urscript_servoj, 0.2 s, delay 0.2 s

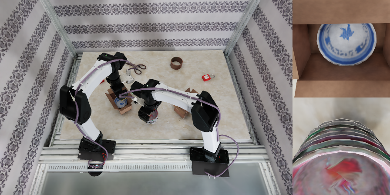R joints 60 114 95 -71 0 0, 186 24 101, 0 0 -100, 86 -50 0, 80. L joints -16 95 84 -80 0 34, 277 212 159, 0 1 -100, -79 -62 -1, 92. Camera -193 -7 925, 50 6 -87, 9 -100 -2
servoj([1.0416, 1.9840, 1.6566, -1.2354, -0.0055, 0.0035]) # right
rq_move(36) # right
servoj([-0.2819, 1.6534, 1.4708, -1.3915, 0.0032, 0.5883]) # left
rq_move(2) # left

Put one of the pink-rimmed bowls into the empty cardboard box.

servoj([0.9910, 1.9230, 1.7937, -1.4489, -0.0027, -0.0247]) # right
rq_move(73) # right
rq_move(1) # left
